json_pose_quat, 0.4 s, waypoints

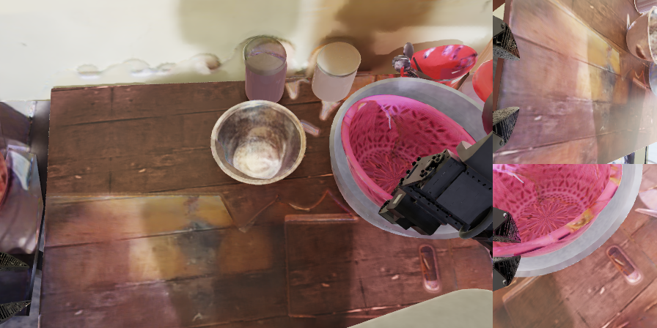R 369 -181 172, 30 -5 -95, -72 64 -26, 13. L 291 432 48, 16 -79 -59, -98 -20 0, 55. Camera 148 59 819, 42 -2 -91, -5 -100 0
{"right": {"position": [0.369, -0.181, 0.172], "rotation": [0.129, -0.414, 0.897, -0.087], "gripper": 0.013}, "left": {"position": [0.291, 0.432, 0.048], "rotation": [0.286, 0.690, -0.563, 0.352], "gripper": 0.055}}

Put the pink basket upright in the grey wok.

{"right": {"position": [0.373, -0.184, 0.147], "rotation": [0.127, -0.412, 0.896, -0.108], "gripper": 0.000}, "left": {"rotation": [0.285, 0.690, -0.564, 0.352]}}
